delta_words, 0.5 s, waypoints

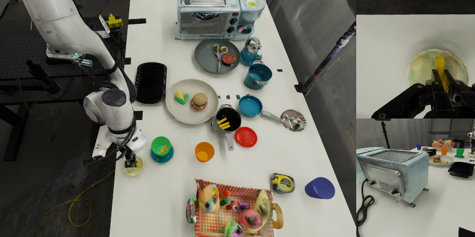R -173 807 205, 1 95 -31, -6 31 95, 10. Camera 844, 1 89 45, 100 -1 0

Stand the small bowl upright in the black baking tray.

R right 7 up 27 near 7 tipnear 1 open 18
